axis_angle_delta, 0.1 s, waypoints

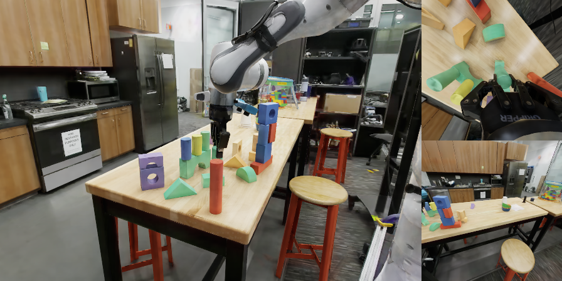R 547 -21 121, 5 0 -100, -81 59 -4, 38. Camera 88 582 399, 60 -74 -30, -77 -63 1

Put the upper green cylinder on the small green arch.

position: 1.4 0.8 -0.4; rotation: -0.05 0.78 -0.63 1.8; gripper: 0.0
